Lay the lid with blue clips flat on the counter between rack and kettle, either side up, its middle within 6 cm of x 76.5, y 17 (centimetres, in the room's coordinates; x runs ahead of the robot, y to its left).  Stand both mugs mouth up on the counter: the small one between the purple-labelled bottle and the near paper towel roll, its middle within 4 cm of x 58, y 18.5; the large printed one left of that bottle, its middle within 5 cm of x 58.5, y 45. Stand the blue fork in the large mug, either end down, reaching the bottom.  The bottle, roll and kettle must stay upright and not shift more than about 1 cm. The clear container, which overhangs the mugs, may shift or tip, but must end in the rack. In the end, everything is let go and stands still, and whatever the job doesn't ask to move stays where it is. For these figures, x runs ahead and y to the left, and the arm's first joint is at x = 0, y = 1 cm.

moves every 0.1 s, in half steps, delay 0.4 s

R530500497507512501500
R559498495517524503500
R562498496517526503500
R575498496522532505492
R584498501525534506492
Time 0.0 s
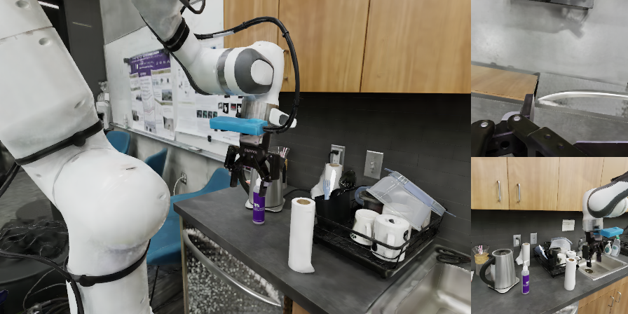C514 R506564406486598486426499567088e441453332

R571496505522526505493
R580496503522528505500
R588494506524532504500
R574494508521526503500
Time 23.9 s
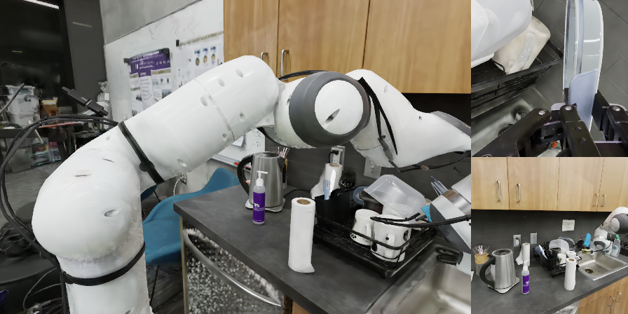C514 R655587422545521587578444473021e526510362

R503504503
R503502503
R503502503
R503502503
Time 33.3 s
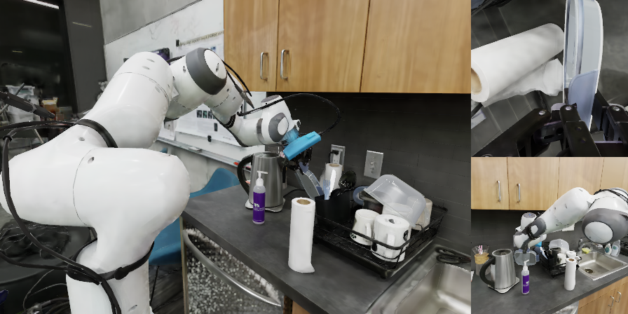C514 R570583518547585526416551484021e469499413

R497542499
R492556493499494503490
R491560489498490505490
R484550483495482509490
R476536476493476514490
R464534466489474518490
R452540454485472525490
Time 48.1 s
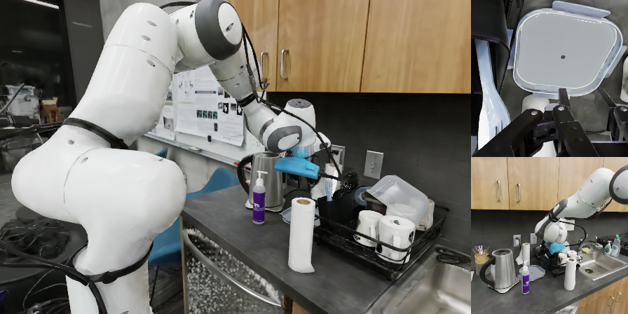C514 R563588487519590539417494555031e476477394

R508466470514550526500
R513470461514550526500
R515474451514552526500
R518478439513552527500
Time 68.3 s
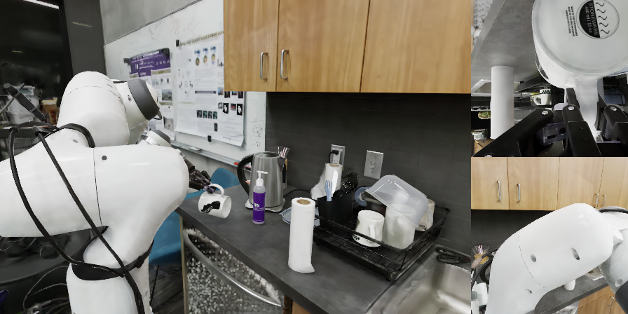C514 R478599503581550469538496593017e426514416

R497502503488494499490
R496498502488494499490
R496498502488494499490
R496498500488494499514
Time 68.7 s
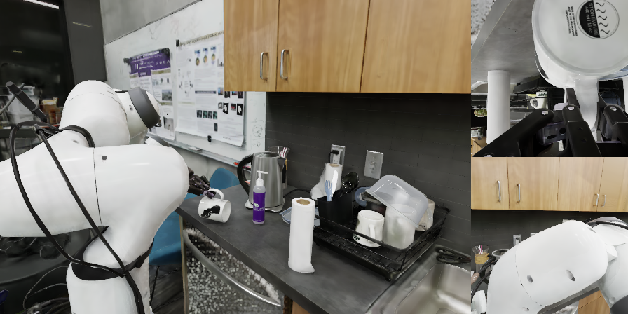C514 R477604504582548470536496593017e425519417

R495500498488494499509
R495500498490494498509
R496504500493494499500
R495510498
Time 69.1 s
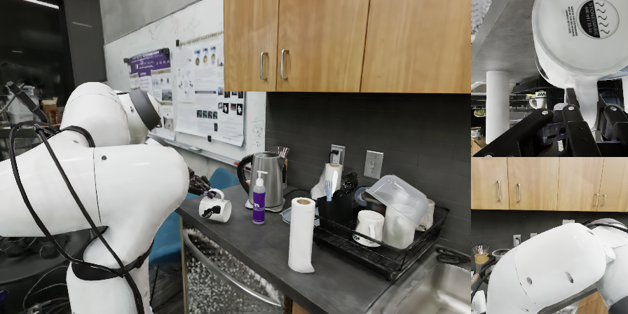C514 R478604505582548470536496593017e426520417

R497510497
R499508498
R502504499
hold
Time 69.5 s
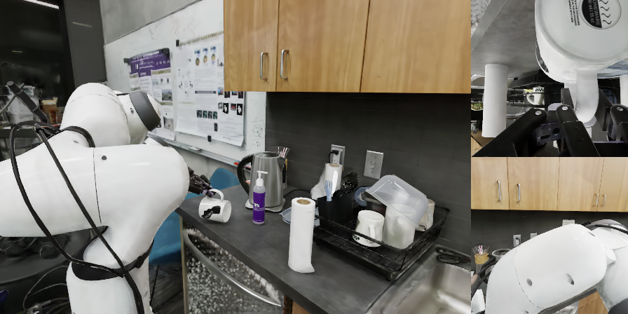C514 R477603505583547470534500594026e425521417

hold
hold
R503498501508500516500
R504500500512500532500
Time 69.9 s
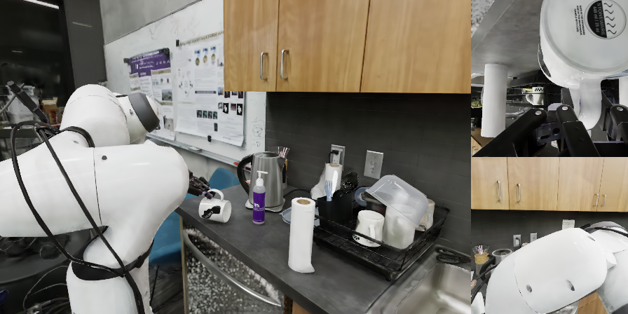C514 R476604505584546470533501594026e425522417

R505500496516502545500
R501500484519504555500
R495500476518506562500
R487500471517504565500
R480502467517504565500
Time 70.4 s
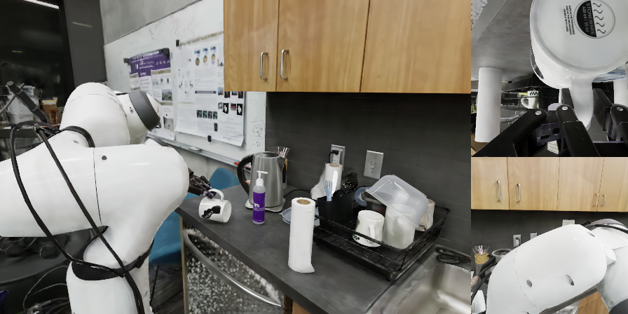C514 R478604507582550473531500595026e426519417

R477502464517504565500
R475504465517504565500
R475502465518502564500
R476500467518502564500
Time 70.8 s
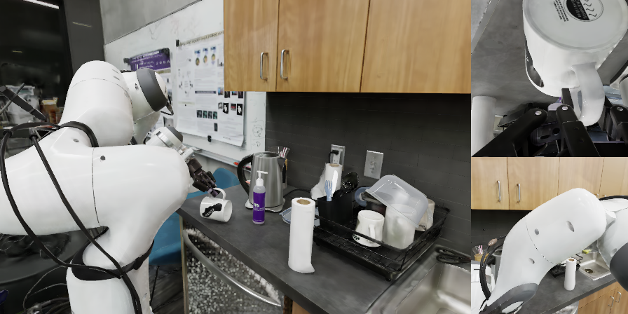C514 R481604509568570478532498595026e432505415

R475498470519502561500
R475496470519502561500
R474496472519502560500
R475494474519502560500
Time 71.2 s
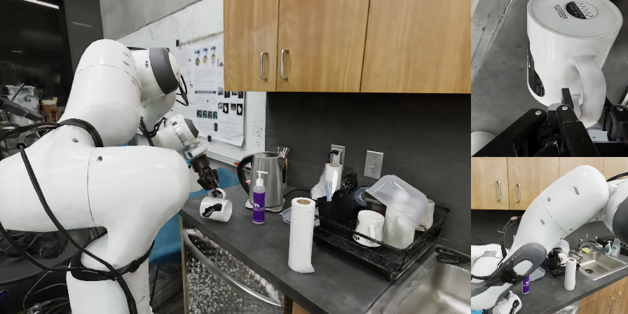C514 R482604508546588485532499595026e441494411

R476494476519502560500
R477492480520502559500
R480490481520504557500
R481490482521504556500
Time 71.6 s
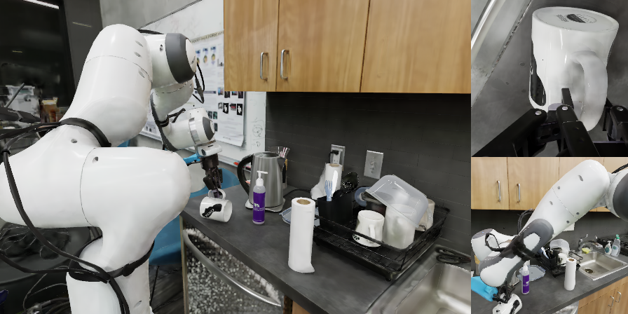C514 R482605507520598493532500595026e451486407

R481488482521504554500
R482488484521504554500
R483488486521504554500
R482488489516504543500
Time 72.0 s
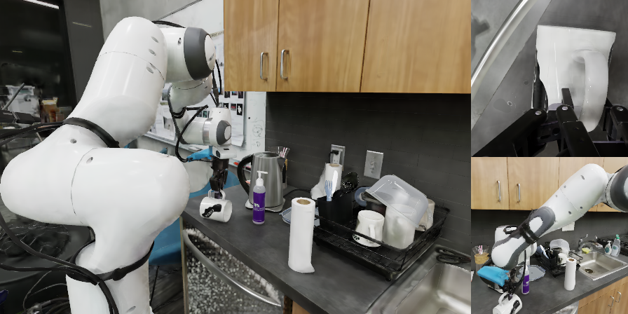C514 R482606506492600501532501595026e462483404

R480490489510502531500
R474492492505502520500
R467494495501502513500
R467496495501502511500
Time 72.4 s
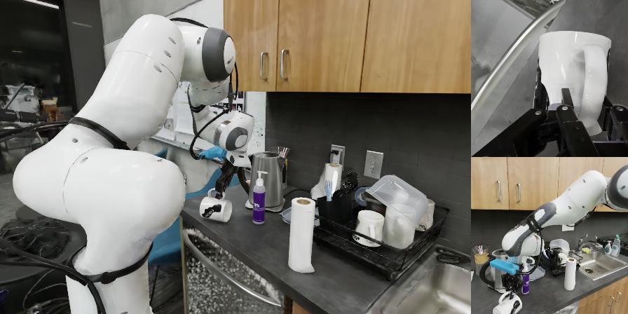C514 R483605505467594511532500595026e472483401

R472496495500504509500
R477496493500504509500
R485498491499504507500
R492496493
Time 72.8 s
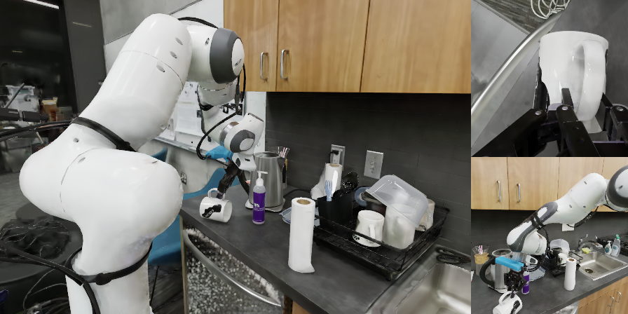C514 R483605505461591514532499595026e476483399

R497496495
R500494496
R500494496
R498494496
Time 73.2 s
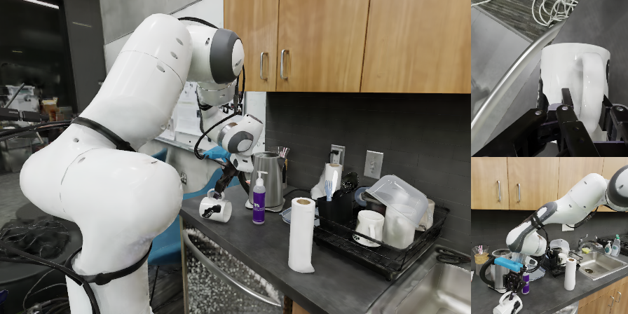C514 R480605505458589515533500594026e476483399

R499494498
R499496498
hold
hold
hold
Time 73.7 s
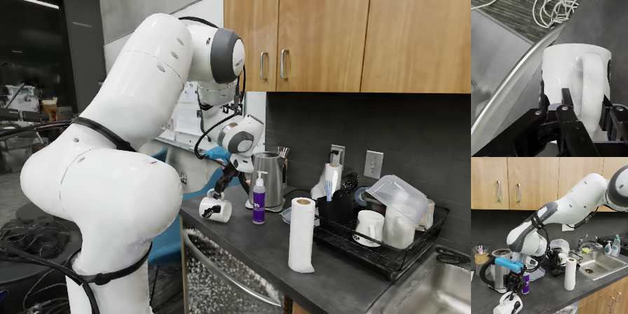C514 R480605504457589515534501594026e476483399

hold
hold
R500500500499500498473
R500500500499500498473
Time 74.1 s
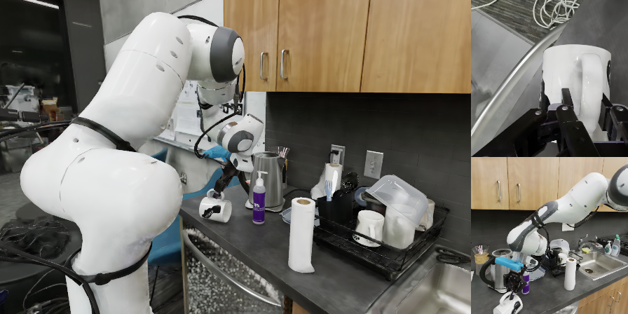C514 R480604504457589515534501594026e476482399

R500500500499500498476
R500502500499500498482
R500502500499500498482
R500502500499500498482
R500502500
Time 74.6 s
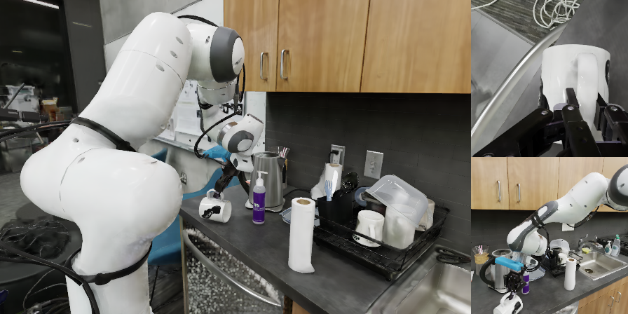C514 R480604504457589515534501594017e476482399

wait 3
R500484509495496485490
R497466517490494469490
R511460533487492458490
R522458547486490451490
R535462561486490451490
R545470569487490453490
R548480575487490453490
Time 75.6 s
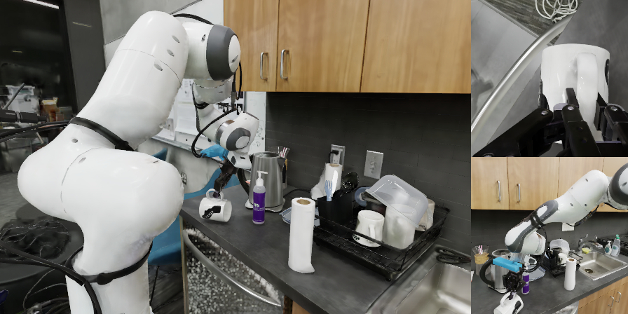C514 R479603504467594510530501595017e472481400

R544494581488490450490
R531504578488490450490
R516512574489490448490
R498518563491490447490
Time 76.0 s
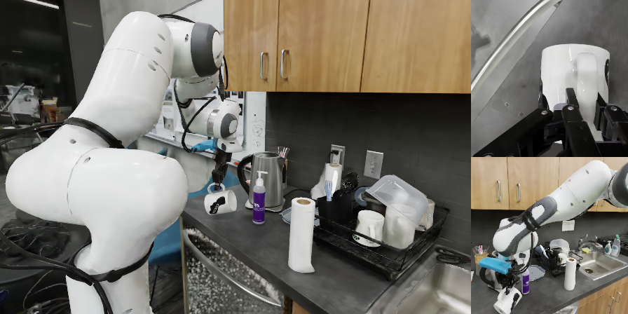C514 R482597510491600502524501597017e463482403

R485520553491490447490
R474522543493490446490
R470522536493490446490
R470522531495490445490
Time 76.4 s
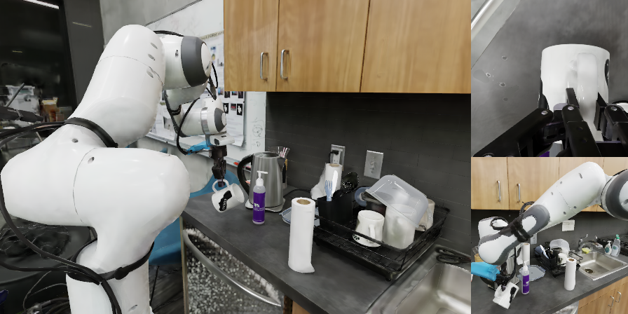C514 R484597516513599496520501598017e457488408

R470522527494490443490
R472524526494490443490
R472526526494490443490
R474530525496490443490
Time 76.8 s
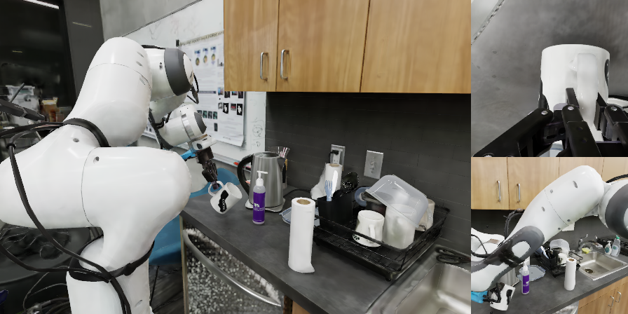C514 R479601518538592494515501599017e446495412

R477532526496490444490
R488524526498492457490
R492524526500492461490
R496520526499492465490
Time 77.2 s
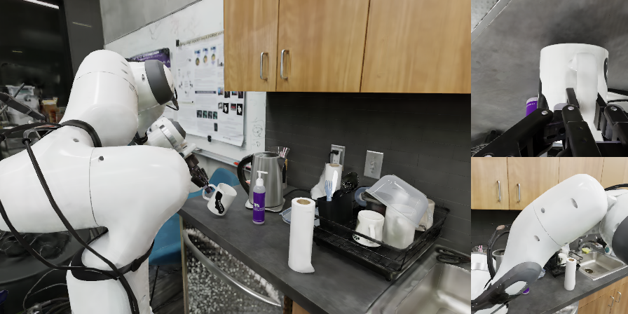C514 R472605518560579493511501599017e434502414

R499520522498492468490
R498520521499492470490
R498520519498494472490
R497520517499494474490
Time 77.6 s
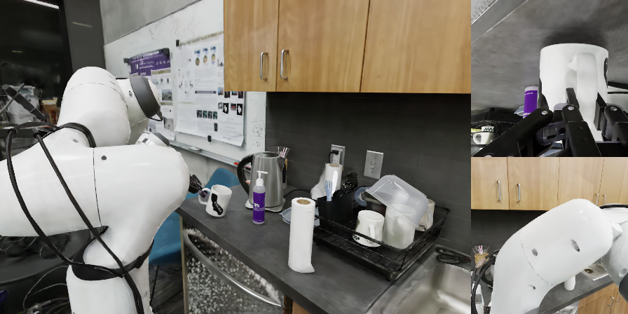C514 R468609518575565494507501600017e426512415

R499520516498494477490
R500518515498494481490
R503518516499496483490
R505518515498496486490
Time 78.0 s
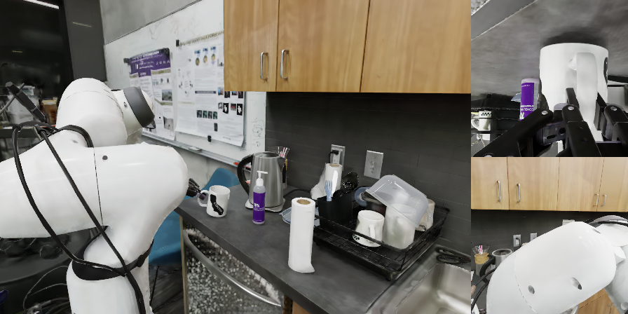C514 R466611519583556496505500600017e422519415

R508514516499496487490
R507514515498496490490
R506512513498498492490
R506510513499498494490
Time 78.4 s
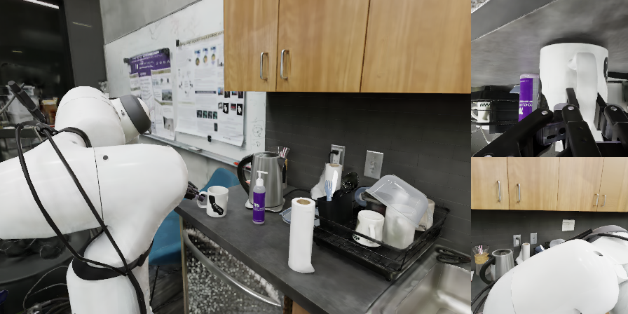C514 R465613519587549497504500600017e420523415

R505510511
R505510511
R505510511
R502508510
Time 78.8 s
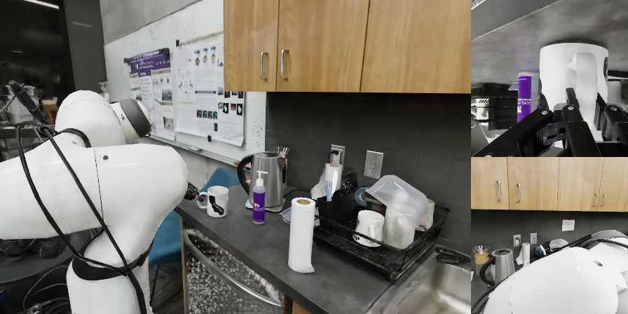C514 R466613519588547497503500600017e420526416

R502506510
R501504506
R500502504
hold
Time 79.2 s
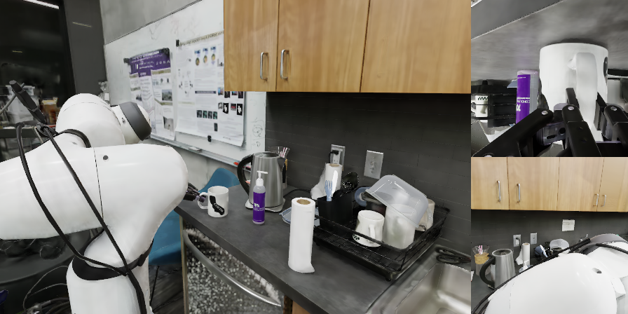C514 R466614520589545498503500600017e420528416

hold
R497502499
R497502497
R497502497
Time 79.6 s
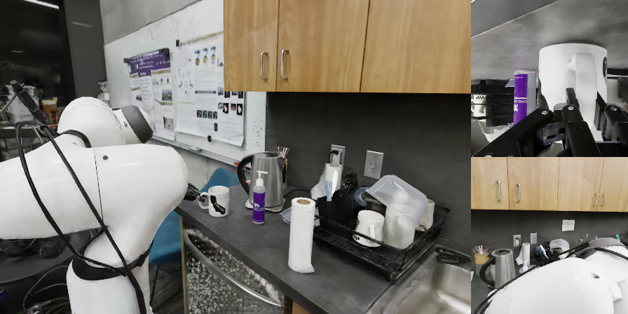C514 R467614521590544498503499600017e420530416

R497502499
R497502499
R497502499
R497502499
R497502499499500503519
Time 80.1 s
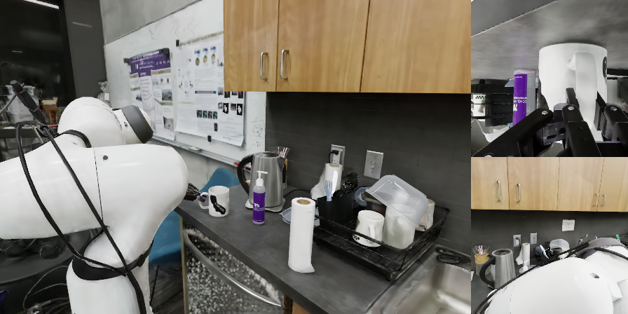C514 R467614521590544498502500600017e421530416

R497502499499500503520
R497502499499500503519
R499502498499500503512
hold
R500502496
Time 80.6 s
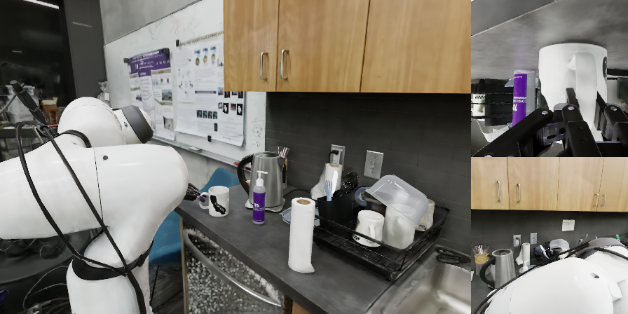C514 R467614521590544498502500600021e421530416

R502502495
R500502496
R500502496
R500502496
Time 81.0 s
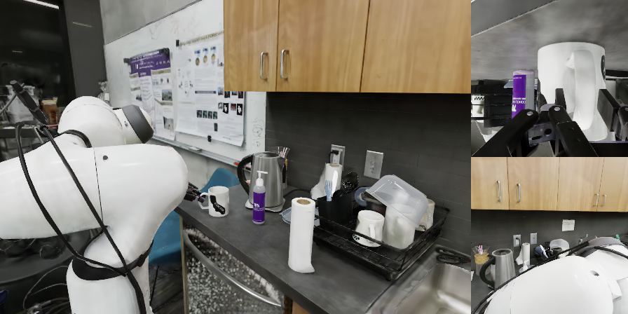C514 R466614521589545498502500600037e421530416

R500502496
hold
R479478497
R455456499
R446430496503504503500
R446412487503508503500
R476394471509518509500
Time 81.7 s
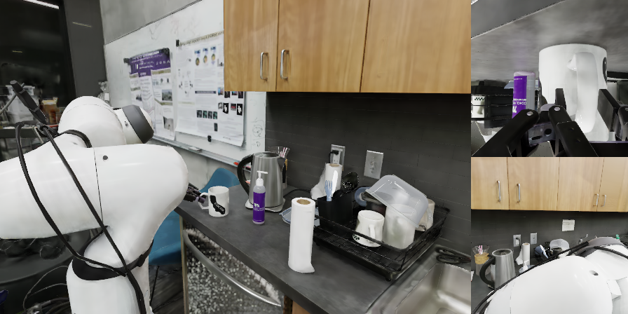C514 R466615521589545498502501600037e421529416

R505382458514524516500
R539376445519532522500
R558372434523538527500
R575386424526542528500
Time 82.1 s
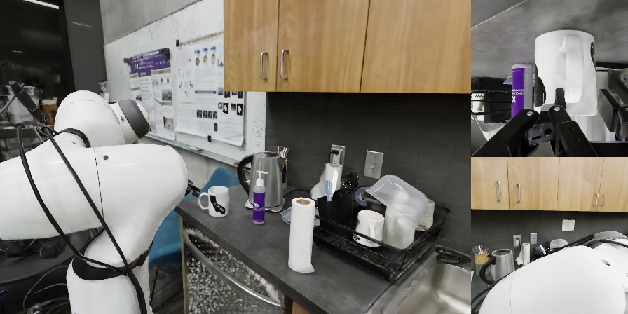C514 R460606522588547499502498600037e419524415

R584404420529542529500
R587438421527538525500
R586464423523536522500
R577482427520532519500
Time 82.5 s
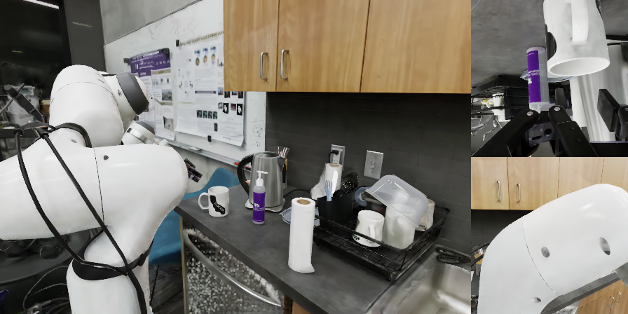C514 R464588518582556492515491598037e421507412

R577492432519530518500
R576496436520530515500
R579496437520532515500
R558496454516524510500
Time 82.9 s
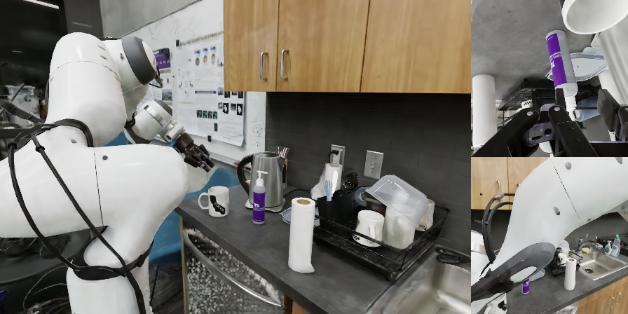C514 R477577509572568486534483593037e428490406

R560494453516524510500
R562492454517526512500
R573492449519530513500
R560492459516524510500
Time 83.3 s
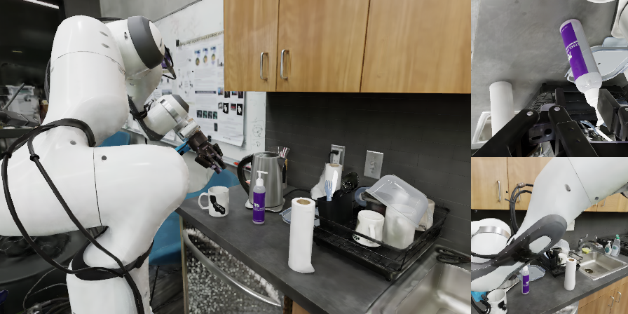C514 R488576500564574482547480586037e435481401

R566490457516526510500
R566492457517528512500
R574492451518530511500
R562492463515524509500
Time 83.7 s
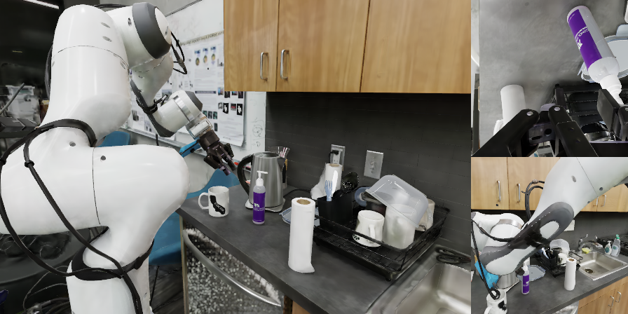C514 R497576494558579480557478579037e440476398

R565490459516526510500
R567490458516528510500
R575490452517530512500
R562492463515524509500
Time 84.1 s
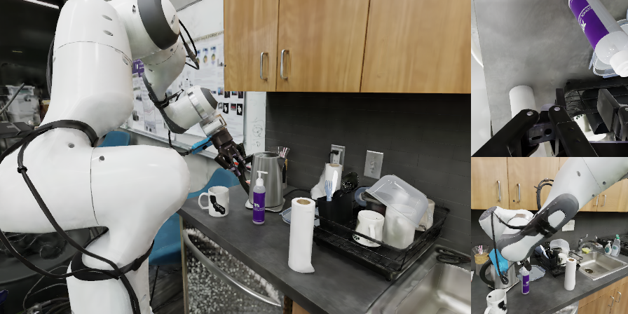C514 R507575487551584479566477571037e445472395

R566490461516524510500
R568490460516526510500
R576490454517530512500
R563490464513524509500
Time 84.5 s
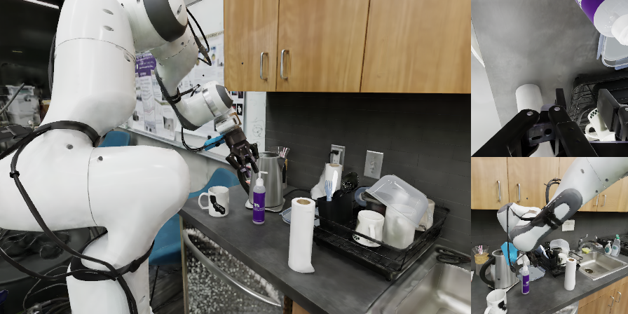C514 R516574481543588480575478562037e450469391

R568490462512524512500
R570490461512524512500
R579490457515526513500
R566490465513520509500
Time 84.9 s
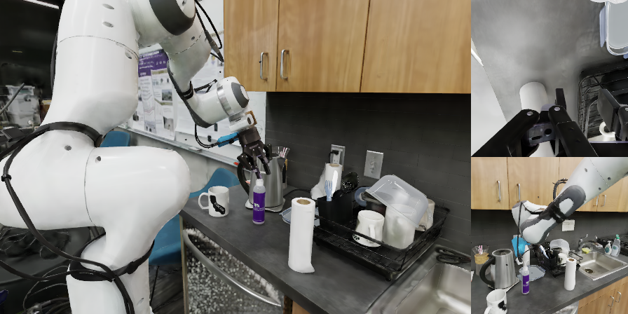C514 R525574475536591481583478552037e454467388

R568490462513520509500
R570490461514522511500
R578488455515526513500
R566490465511520510500
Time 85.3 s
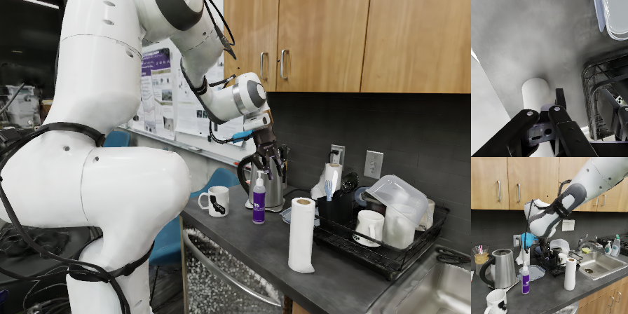C514 R535573469528595483589481541037e459466386

R571490463513522509500
R571492463514524511500
R580494459517526512500
R590498452518526511500
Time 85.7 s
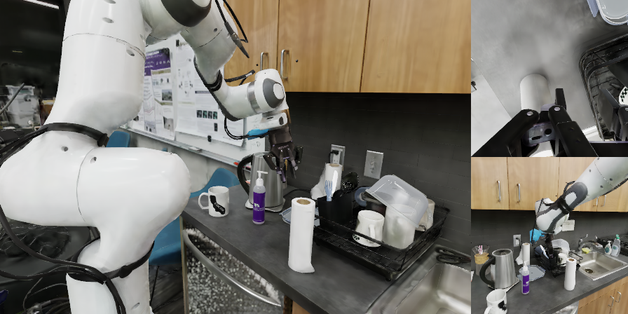C514 R546573462519597487595485529037e464465383

R596500451519528509500
R593502453519526509500
R591510454521526508500
R589516455522526505500
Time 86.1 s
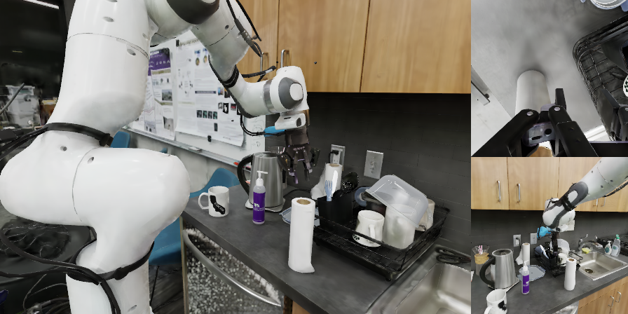C514 R553573457513599492598489519037e467465381

R586522456522526505500
R586532456523526503500
R585538459525524502500
R581540461524522500500
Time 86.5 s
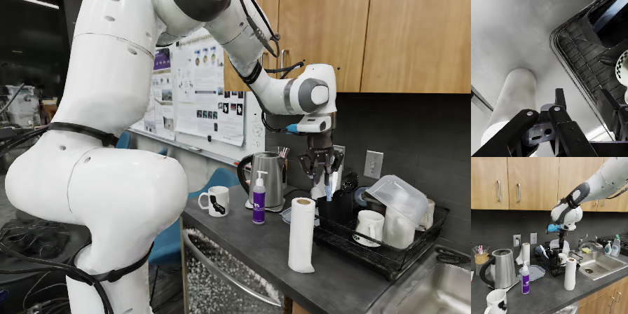C514 R567573447507600504600493504037e473465379

R582544458526524499500
R582544458526524499500
R578542460524522500500
R562534472517516499500
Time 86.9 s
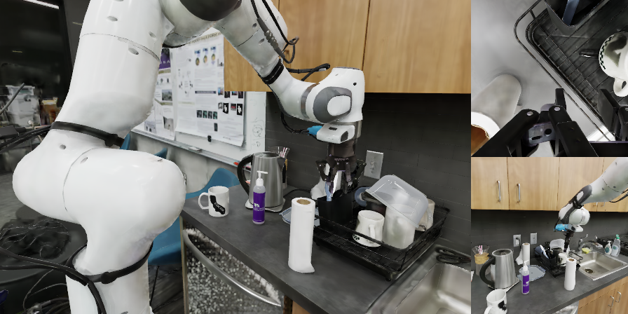C514 R577576441506599515600495492037e478465377

R554528479514514498500
R547526487513512499500
R546524490513512499500
R544524486511510499500
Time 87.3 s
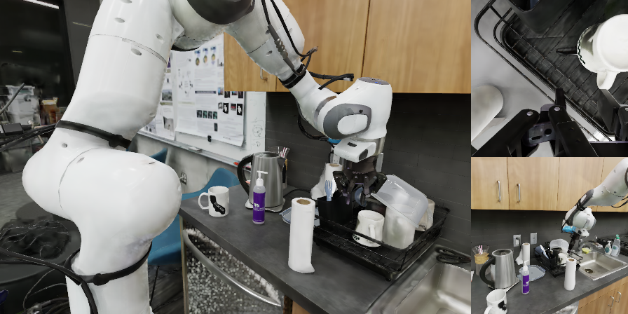C514 R586581434508596527598497481037e483467376

R542522487509510500500
R540520491506508499500
R537518494506508499500
R536518497506506499500
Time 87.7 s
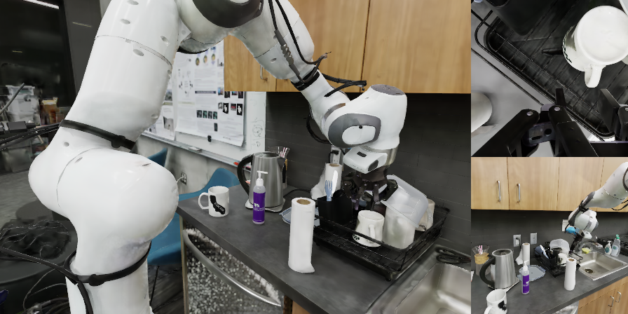C514 R591583431510594534597498476037e486468375

R536518497506506499500
R536518497506506499500
R535514499504506498500
R530512504
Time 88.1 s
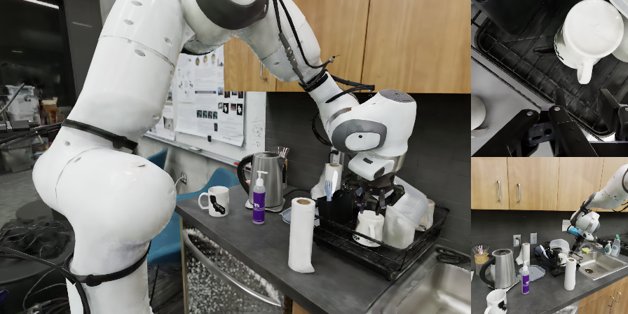C514 R593585428511592537596500473037e488469374

R528510507
R526510508
R525510506
R524510504
